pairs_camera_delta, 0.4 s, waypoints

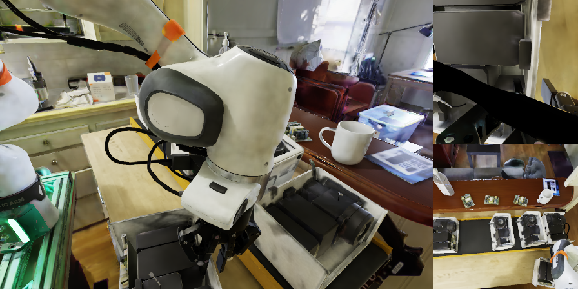R -8 207 404, -18 88 45, 94 3 34, 29. Camera 496, 3 -87 -49

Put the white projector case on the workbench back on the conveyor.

position x=-1 y=+7 z=+3 rotation rx=+0.1 ry=-0.3 rz=-1.6 grip=-16
